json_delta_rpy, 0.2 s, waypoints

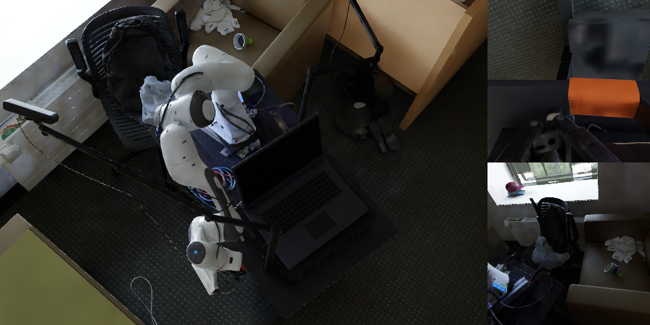R -587 327 38, -14 -39 -91, 99 -6 -13, 65. Camera -975 583 1856, 37 -26 -90, -56 -83 1

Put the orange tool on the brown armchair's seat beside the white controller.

{"arm": {"position": {"x": 55.3, "y": -1.3, "z": 28.1}, "rotation": {"roll": -1.5, "pitch": -3.2, "yaw": -2.8}, "grip": 0.29}}
